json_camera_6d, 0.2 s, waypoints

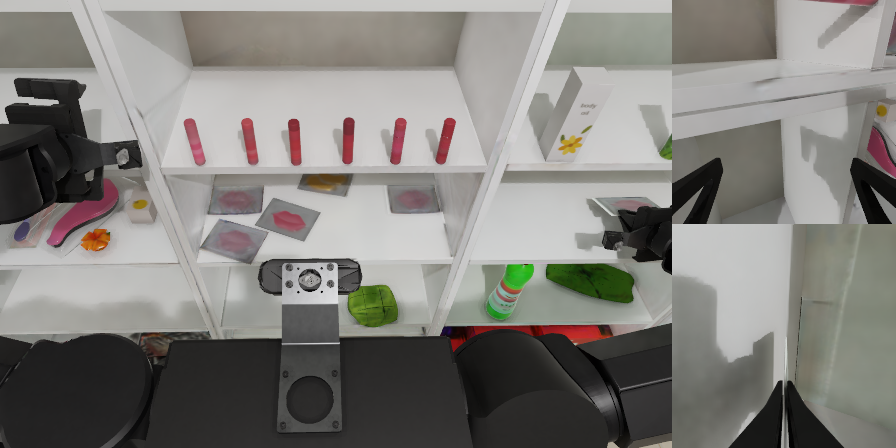R 553 -18 882, -14 -43 89, -4 -90 -44, 3. L -322 -123 592, 1 -48 88, -3 88 48, 100. Camera 715, 1 -65 -76
{"right": {"position": [0.553, -0.018, 0.882], "rotation": [-0.990, 0.093, -0.109, -0.036, -0.898, -0.439], "gripper": 0.003}, "left": {"position": [-0.322, -0.123, 0.592], "rotation": [0.999, 0.032, 0.010, -0.033, 0.875, 0.482], "gripper": 0.100}}

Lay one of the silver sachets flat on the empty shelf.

{"right": {"position": [0.573, -0.028, 0.893], "rotation": [-0.993, 0.090, -0.077, -0.049, -0.905, -0.423], "gripper": 0.000}, "left": {"position": [-0.322, -0.123, 0.592], "rotation": [0.999, 0.032, 0.010, -0.033, 0.875, 0.482], "gripper": 0.099}}
